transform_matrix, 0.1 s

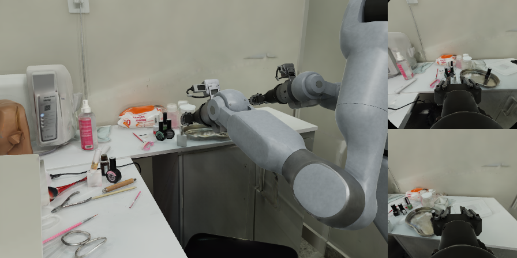R 535 -84 123, 91 -20 -37, -22 -98 1, 34. L 552 216 106, 88 -29 -38, -31 -95 0, 35. Camera -255 902 438, 71 -63 -32, -66 -75 0
right matrix: 0.360 -0.217 0.907 0.535 -0.073 -0.976 -0.204 -0.084 0.930 0.007 -0.367 0.123; gripper: 0.034
left matrix: 0.358 -0.311 0.880 0.552 -0.115 -0.950 -0.289 0.216 0.926 0.002 -0.376 0.106; gripper: 0.035

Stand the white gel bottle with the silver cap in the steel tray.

right matrix: 0.361 -0.269 0.893 0.528 -0.099 -0.963 -0.250 -0.110 0.927 0.002 -0.374 0.129; gripper: 0.035
left matrix: 0.358 -0.311 0.881 0.552 -0.116 -0.950 -0.288 0.217 0.927 0.001 -0.376 0.106
